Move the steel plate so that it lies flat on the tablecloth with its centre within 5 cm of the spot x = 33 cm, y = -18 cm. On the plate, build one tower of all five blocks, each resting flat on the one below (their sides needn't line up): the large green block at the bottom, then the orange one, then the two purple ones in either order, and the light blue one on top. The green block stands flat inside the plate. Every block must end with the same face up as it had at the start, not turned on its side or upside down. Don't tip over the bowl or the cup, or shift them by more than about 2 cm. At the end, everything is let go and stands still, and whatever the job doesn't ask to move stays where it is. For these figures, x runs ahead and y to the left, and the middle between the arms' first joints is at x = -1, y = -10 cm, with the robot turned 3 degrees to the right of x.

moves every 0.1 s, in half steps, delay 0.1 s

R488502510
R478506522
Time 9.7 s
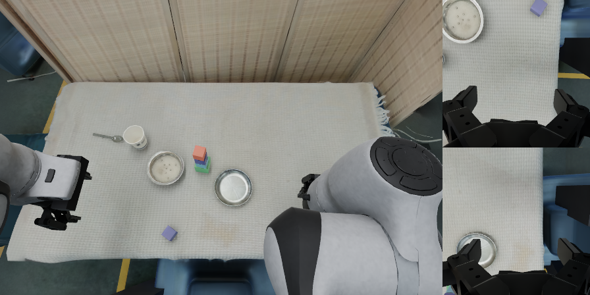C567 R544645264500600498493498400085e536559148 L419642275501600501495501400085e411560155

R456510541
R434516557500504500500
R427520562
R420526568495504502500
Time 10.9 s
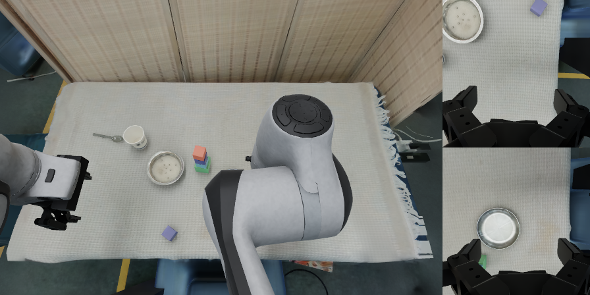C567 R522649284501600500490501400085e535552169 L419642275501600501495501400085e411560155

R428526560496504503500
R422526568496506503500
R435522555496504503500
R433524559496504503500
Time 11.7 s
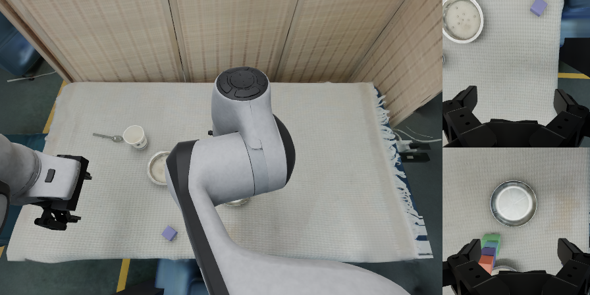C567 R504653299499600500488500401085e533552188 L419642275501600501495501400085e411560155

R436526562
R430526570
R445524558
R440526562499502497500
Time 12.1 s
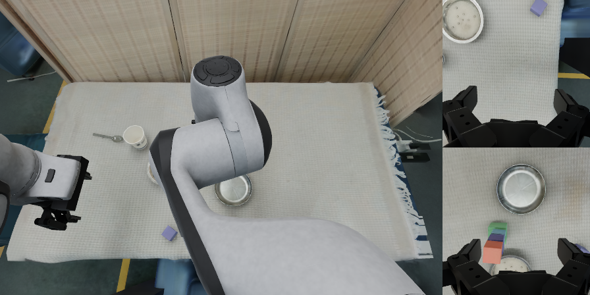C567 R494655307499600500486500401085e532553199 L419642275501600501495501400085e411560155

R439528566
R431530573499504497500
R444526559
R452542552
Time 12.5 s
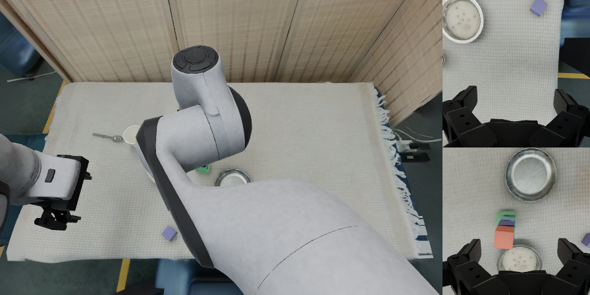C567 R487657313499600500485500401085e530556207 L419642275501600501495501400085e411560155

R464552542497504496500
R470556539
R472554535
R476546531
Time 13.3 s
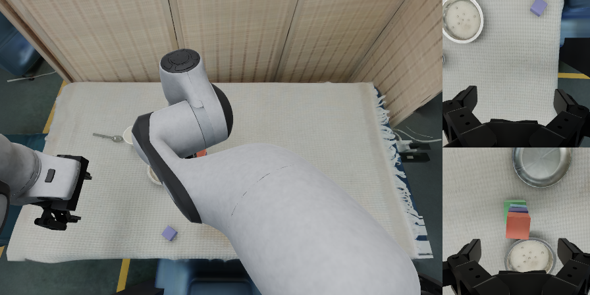C567 R480667320498600499484498401085e528561220 L419642275501600501495501400085e411560155

R498528504
R499530502
R500530500
R500526500
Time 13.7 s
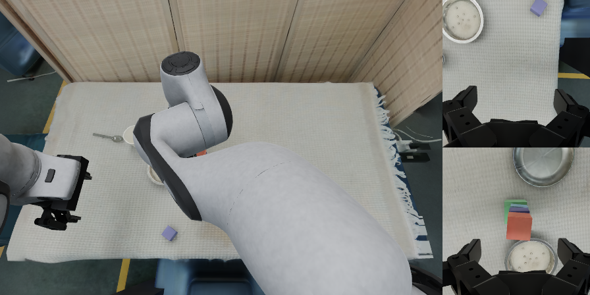C567 R479669321498600499484498401085e528562221 L419642275501600501495501400085e411560155

R501522498
R501518498
R501516498
R501516498
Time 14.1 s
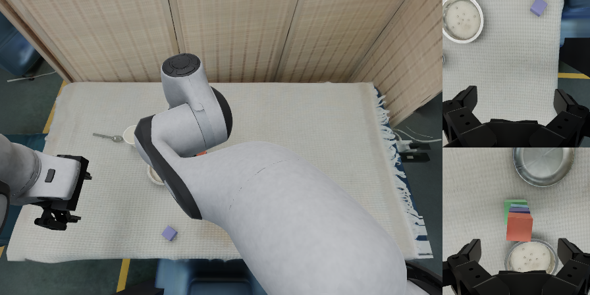C567 R479670321498600499484498401085e527562221 L419642275501600501495501400085e411560155

R501516498
R499514497
R500510500
R502506501
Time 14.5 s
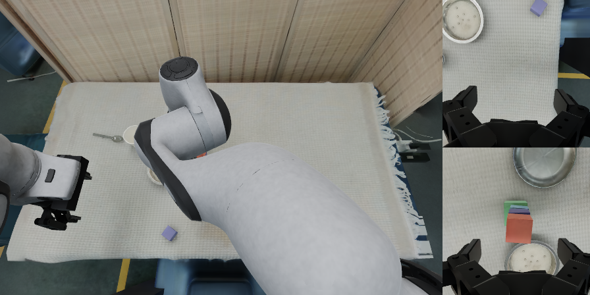C567 R479672320500600499483499401085e527562222 L419642275501600501495501400085e411560155

hold
R504498502
hold
hold
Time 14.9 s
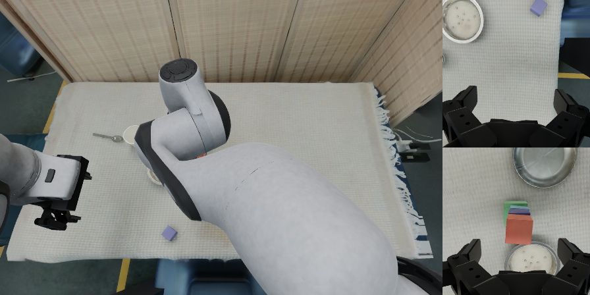C567 R479673321500600499483499401085e527562222 L419642275501600501495501400085e411560155

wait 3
R500506504502506501500
R501514507502510501500
R502532505502512501500
R501546503500512500500
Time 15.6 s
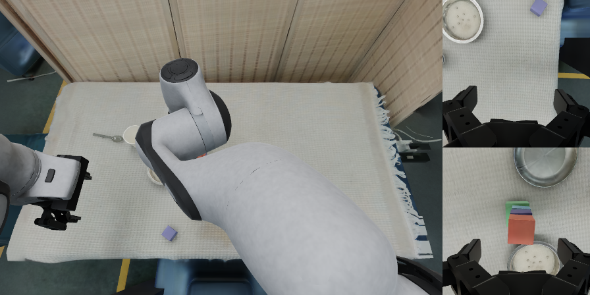C567 R479673321500600500480500402085e527563222 L419642275501600501495501400085e411560155

R503552499498510499500
R501546498498508499500
R501536498
R501528498
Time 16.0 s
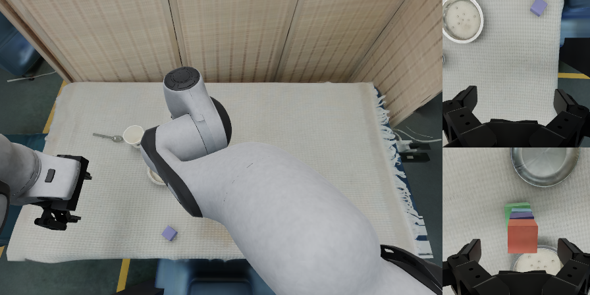C567 R480679321500600500476500403085e527564224 L419642275501600501495501400085e411560155

R502524496
R503522495
R504524493
R504524493
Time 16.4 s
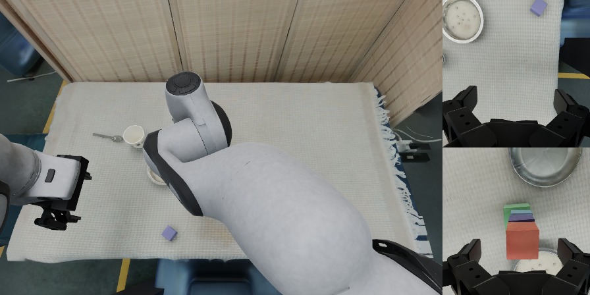C567 R480682321500600500475500403085e526565226 L419642275501600501495501400085e411560155

R503520495
R502514496
R501508498
R500506500
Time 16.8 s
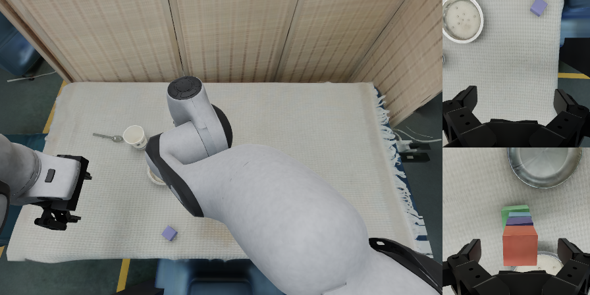C567 R480684320500600500475500403085e526565226 L419642275501600501495501400085e411560155

R500504500
R500504500
hold
hold
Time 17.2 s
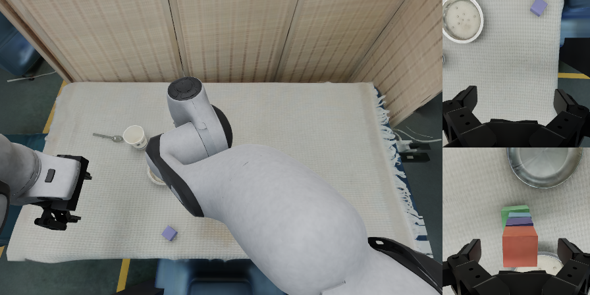C567 R480685320500600500475500403085e526565226 L419642275501600501495501400085e411560155

hold
hold
hold
R500500500500500500460
R500498500500500500460
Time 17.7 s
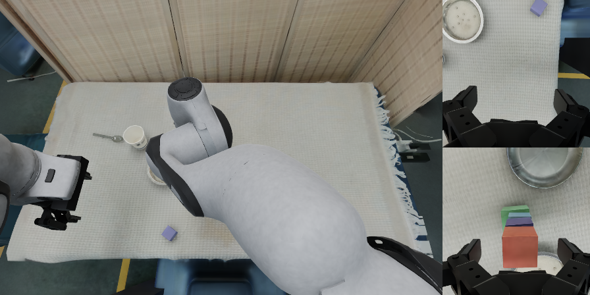C567 R480685320500600500475500403084e526565226 L419642275501600501495501400085e411560155

R500498500500500500460
R500498500500500500460
R500498500500500500460
R500498500500500500460
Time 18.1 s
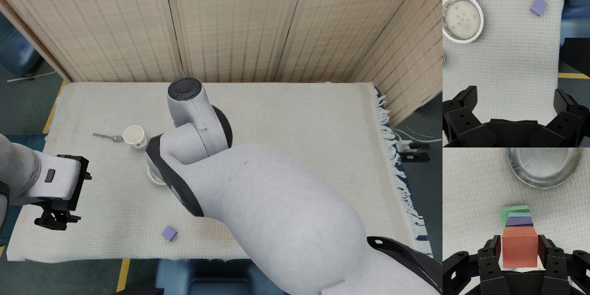C567 R480685320500600500475500403033e526565226 L419642275501600501495501400085e411560155

R500498500500500500467
R500498500500500500467
R503482495500500500467
R504466491
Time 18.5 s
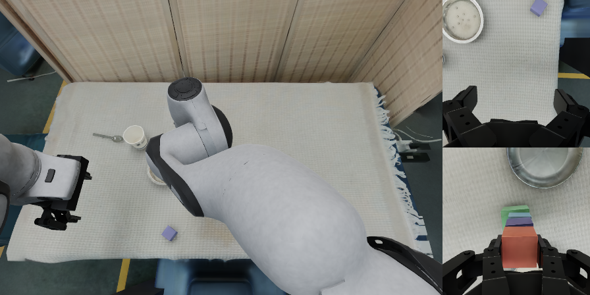C567 R480685320500600500475500403033e526565226 L419642275501600501495501400085e411560155

R522446509
R541428529
R562444546
R575470557
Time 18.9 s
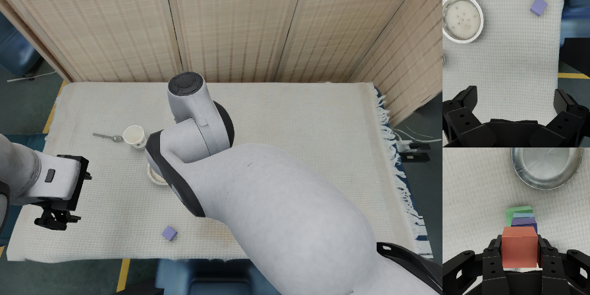C567 R483680323501600501474501404033e527564225 L419642275501600501495501400085e411560155

R580498559
R557512542495494502490
R545536540494494504490
R538552541494494504490
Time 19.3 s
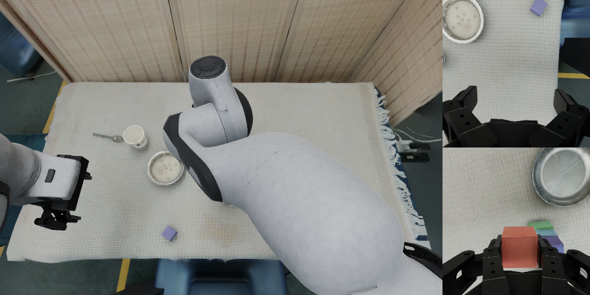C567 R494678330502600502473503404033e530565227 L419642275501600501495501400085e411560155

R541566547496494504490
R532554543498494504490
R529564541498494504490
R523570536498494504490
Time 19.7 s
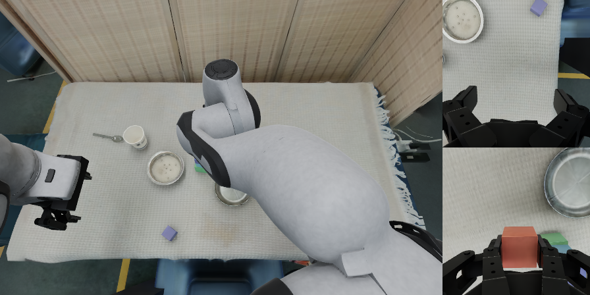C567 R500686334501600501472501404033e531569232 L419642275501600501495501400085e411560155

R521582535499494502490
R516566530499494502490
R512568526499494502490
R507564521499494502490
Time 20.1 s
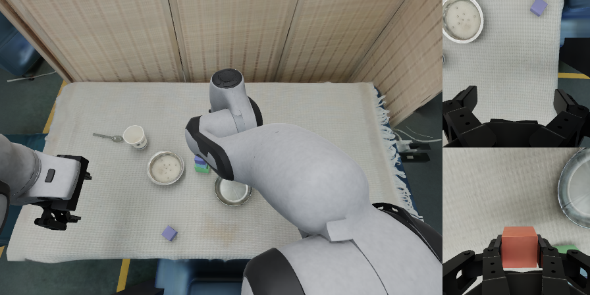C567 R503698336501600500472500404033e531574239 L419642275501600501495501400085e411560155

R505560521501494503490
R505556518501494503490
R505548518499494502490
R504538515499494502490
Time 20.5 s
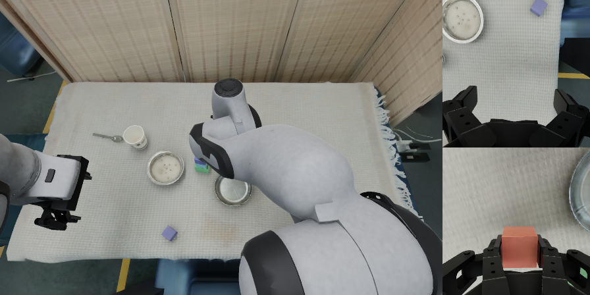C567 R504706337501600500473501404033e531578242 L419642275501600501495501400085e411560155

R503530513
R503524513
R502520510
R503520508
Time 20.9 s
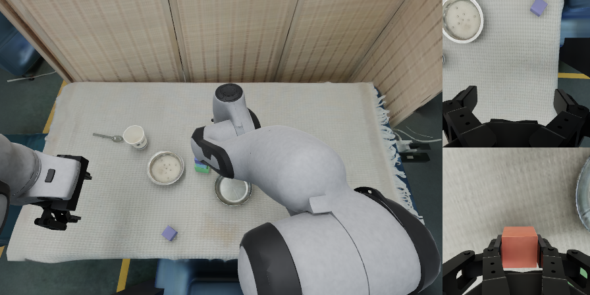C567 R504711337501600500473500404033e531580244 L419642275501600501495501400085e411560155

R503520508
R503520508
R503514508
R503510508
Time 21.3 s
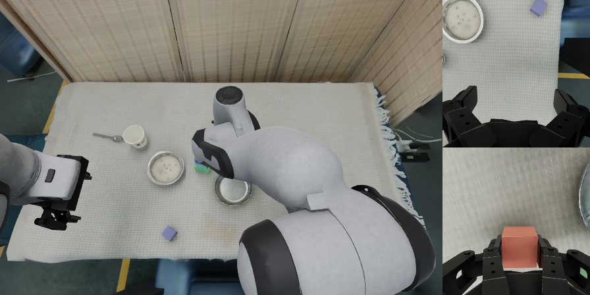C567 R504713337501600500473500404033e531581245 L419642275501600501495501400085e411560155

R503504508
R503502508
R502502510
R503502508
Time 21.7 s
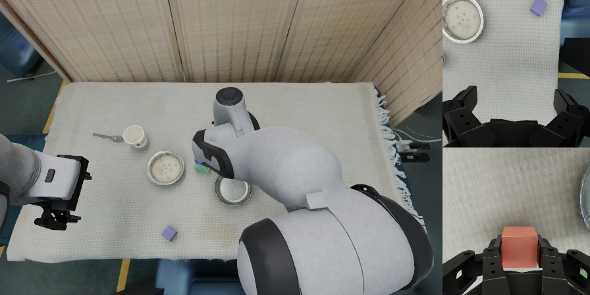C567 R504714337501600500473500404033e531582245 L419642275501600501495501400085e411560155

R503502508
R501502507
R499502506
R497502505
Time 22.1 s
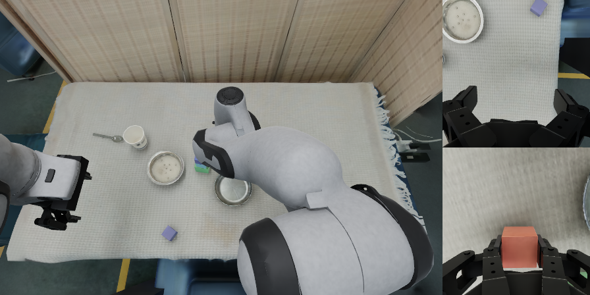C567 R505714337501600500475500403033e531582246 L419642275501600501495501400085e411560155

hold
hold
hold
hold
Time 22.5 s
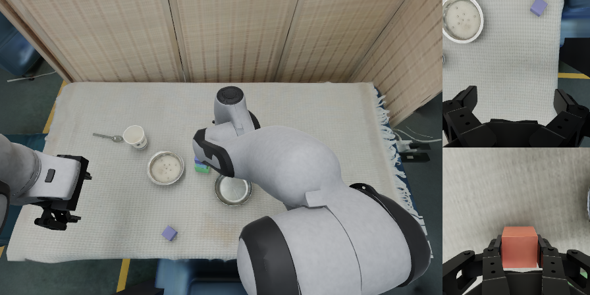C567 R504714338501600500476501403033e531583246 L419642275501600501495501400085e411560155

hold
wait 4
R499498497499502502540
R499498497499502502540
R499498497499500502540
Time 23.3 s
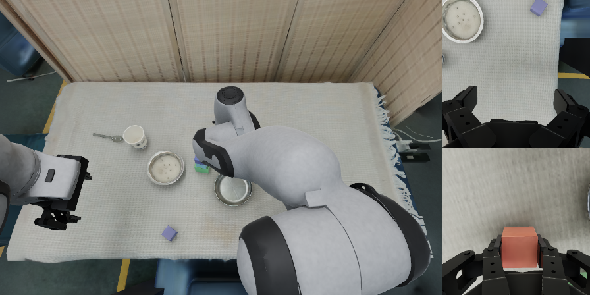C567 R504714338500600500475501403038e531583246 L419642275501600501495501400085e411560155

R499498497500500500540
R502480492500500500531
R503464486500500500519
R499422484500500500507
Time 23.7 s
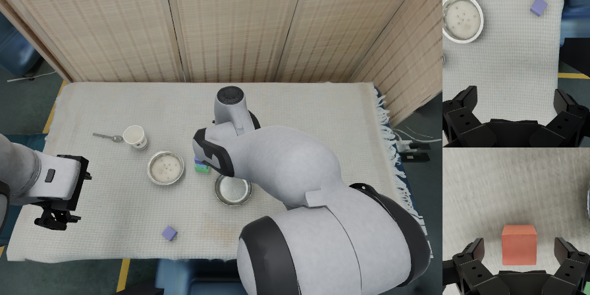C567 R504714338500600500475500403082e531582246 L419642275501600501495501400085e411560155

R496384480
R480352468
R466336456
R442346436
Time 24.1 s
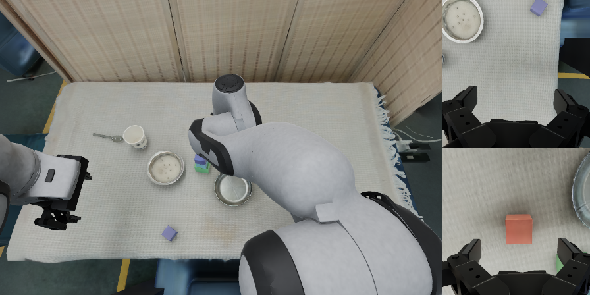C567 R502700338500600500475500403085e530576240 L419642275501600501495501400085e411560155

R428364420
R423408415
R432446422
R447476431499506497500
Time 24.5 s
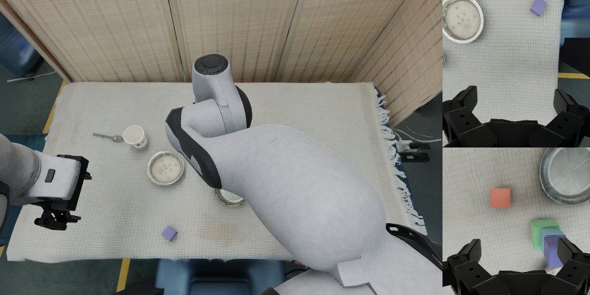C567 R491680331499600500478500403085e529567230 L419642275501600501495501400085e411560155

R463492444499506497500
R476494455499506497500
R487494467501506498500
R493498470501506498500
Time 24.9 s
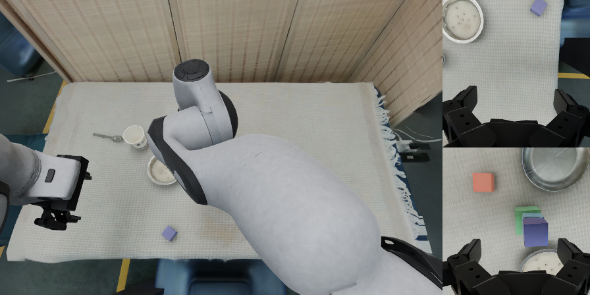C567 R483678326499600499478499402085e527565226 L419642275501600501495501400085e411560155

R496502471502508496500
R497508470502508496500
R496510471502506496500
R495510473504506497500
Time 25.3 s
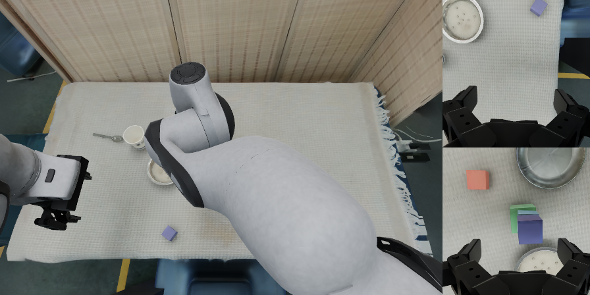C567 R481680323499600498478498403085e526565226 L419642275501600501495501400085e411560155

R494510477504506497500
R495510479505506498500
R497506483505506498500
R501504485505506498500
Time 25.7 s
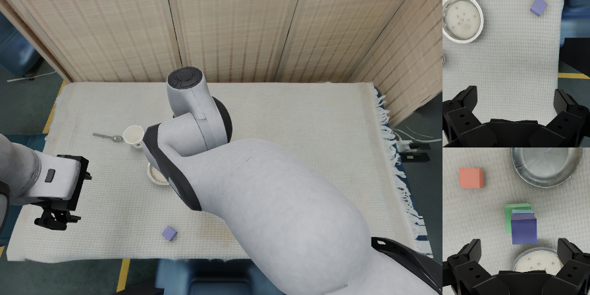C567 R480681322499600498477498403085e526565226 L419642275501600501495501400085e411560155

R504502488505506498500
R504500488505506498500
R505498489505506498500
R505498489504506497500
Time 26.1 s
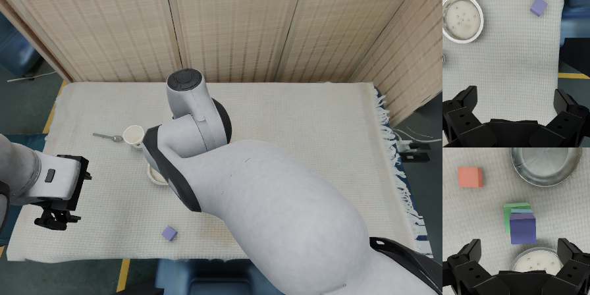C567 R480681322499600498477498403085e526565226 L419642275501600501495501400085e411560155

R505498489
R505496489
R505494494
R504496497
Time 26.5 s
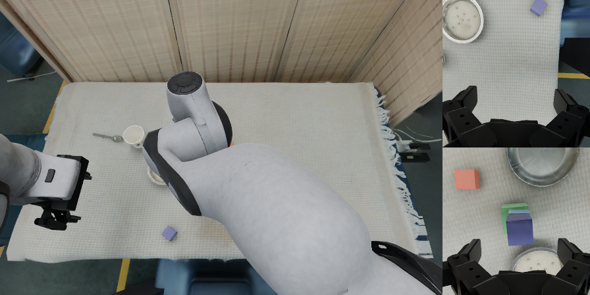C567 R480681320499600499474499403085e526564225 L419642275501600501495501400085e411560155

R504498502
R503502504
R500504504
R500504504
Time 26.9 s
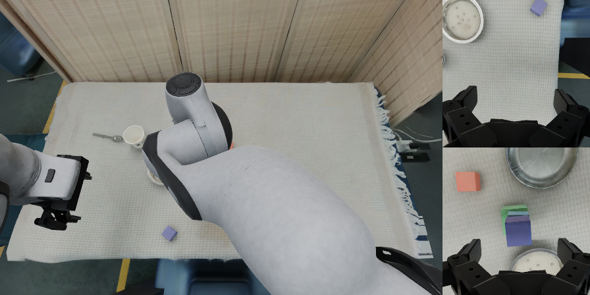C567 R480681320500600500475500403085e526564224 L419642275501600501495501400085e411560155

R498504504
R498504504
R498504504
R498504504
R498504504
R496514507500494500500
R496522512500490500500
R495538511499488502500
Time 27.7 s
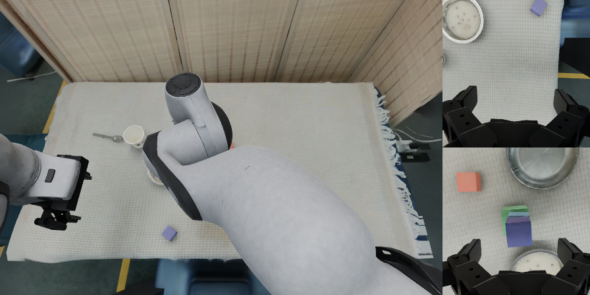C567 R481681320501600500476501403085e526564225 L419642275501600501495501400085e411560155

R496548509499486502500
R496550507499486502500
R497544505499488502500
R499534502499490502500
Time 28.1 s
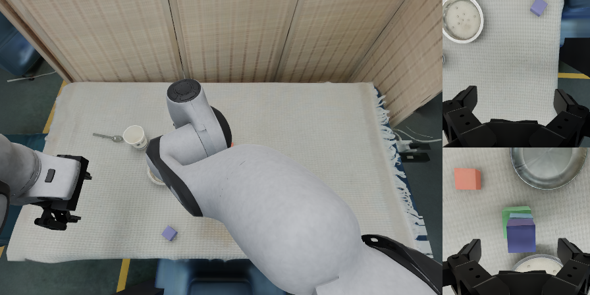C567 R480688320501600500479500402085e525566227 L419642275501600501495501400085e411560155

R502526501499492502500
R503522499499492502500
R504520497499494502500
R504522497502494501500
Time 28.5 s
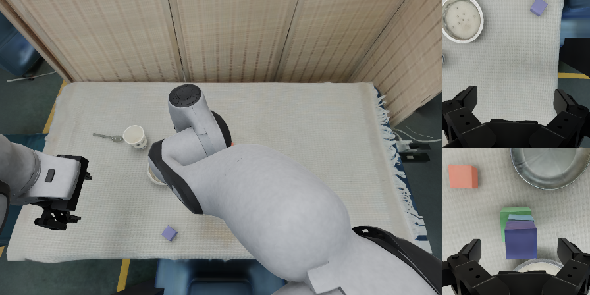C567 R480691320501600500480500402085e525567229 L419642275501600501495501400085e411560155

R505522498502494501500
R505516498
R504512500
R505506503
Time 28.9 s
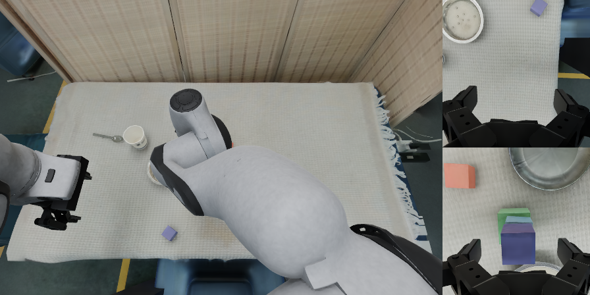C567 R480693319500600500480500402085e525567229 L419642275501600501495501400085e411560155

R504504504
R504504504
R504504504
R504504504
R505504503
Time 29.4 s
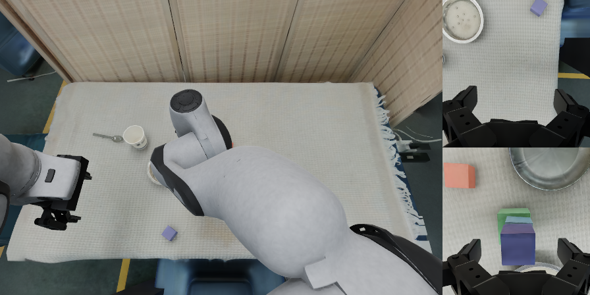C567 R480693319500600501481501402085e525567229 L419642275501600501495501400085e411560155

R504504502
hold
hold
hold
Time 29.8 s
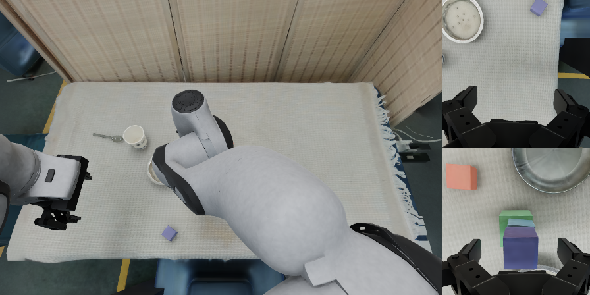C567 R481694320500600501482501402085e525568230 L419642275501600501495501400085e411560155

hold
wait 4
R498498499499500502460
R498498499499500502460
R498498499499500502460
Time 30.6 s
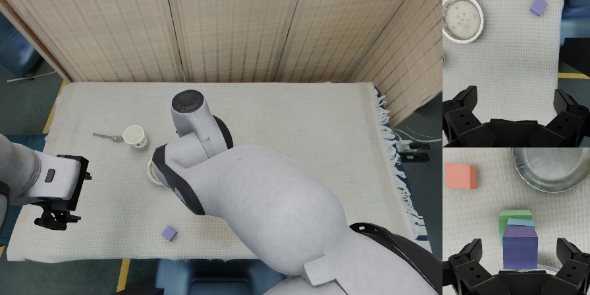C567 R481694320500600501483501402076e525568230 L419642275501600501495501400085e411560155

R498498499499500502460
R498496499499502502460
R498496499499502502460
R500496500500500500467
